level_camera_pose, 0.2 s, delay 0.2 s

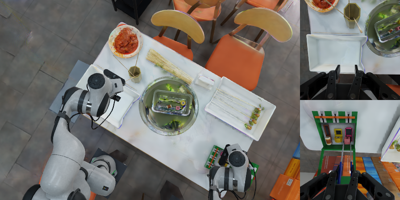R 518 1297 -189, 40 90 -18, 44 -1 90, 36. L -220 1197 191, -1 100 0, 86 0 -52, 45. Camera 1475, 0 99 14, 100 0 0
R630824203540590482544499590036 L445799298499600500586500448045

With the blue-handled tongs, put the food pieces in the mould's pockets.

R631826204540590482545498590034
